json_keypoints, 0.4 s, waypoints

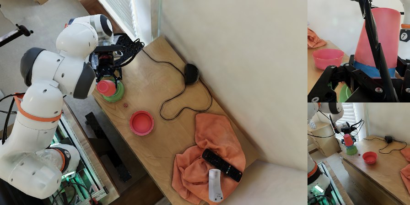R 345 161 105, -43 -90 5, -90 44 9, 76. Camera 408 -140 1065, 9 14 -99, 85 -53 0
{"arm": {"points": [396.9, 268.5, 99.0, 388.0, 139.6, 101.0, 301.9, 181.5, 109.4]}}

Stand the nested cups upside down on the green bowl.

{"arm": {"points": [402.6, 270.1, 95.1, 374.9, 150.0, 100.2, 324.5, 175.1, 104.7]}}
